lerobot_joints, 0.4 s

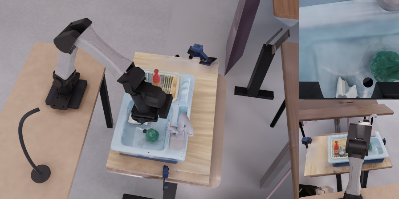R joints -19 110 80 -45 -5 -11, 353 -115 13, 27 -1 -96, -11 -99 -2, 24. Camera 515 -785 1109, -11 57 -81, 98 18 0
{"j1.pos": -18.8, "j2.pos": 109.9, "j3.pos": 79.6, "j4.pos": -45.2, "j5.pos": -4.7, "j6.pos": -11.5, "grip.pos": 33}

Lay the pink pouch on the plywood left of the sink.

{"j1.pos": -19.0, "j2.pos": 109.4, "j3.pos": 81.6, "j4.pos": -47.5, "j5.pos": -5.2, "j6.pos": -12.1, "grip.pos": 27}
